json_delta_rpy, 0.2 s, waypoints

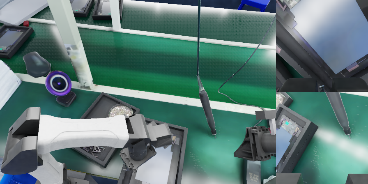R 184 -327 145, 28 57 -77, 44 -79 -42, 20. L 85 40 104, 0 -3 -100, -70 -72 2, 1. Camera -79 -24 771, 59 11 -80, 18 -98 0

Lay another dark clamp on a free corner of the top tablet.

{"right": {"position": {"x": 0.2, "y": 0.0, "z": 0.0}, "rotation": {"roll": 0.0, "pitch": -0.1, "yaw": 0.0}}, "left": {"position": {"x": -18.8, "y": -37.6, "z": -13.2}, "rotation": {"roll": 1.3, "pitch": 0.6, "yaw": 2.6}, "grip": 0.00}}
